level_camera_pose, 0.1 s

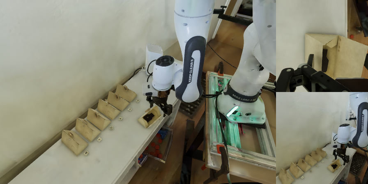R 109 705 483, 0 100 -1, 73 -1 -68, 88. Camera 764, 0 75 66, 100 0 0
R527676371500600499573499432088

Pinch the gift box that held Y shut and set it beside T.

R522675375500600499574500433088
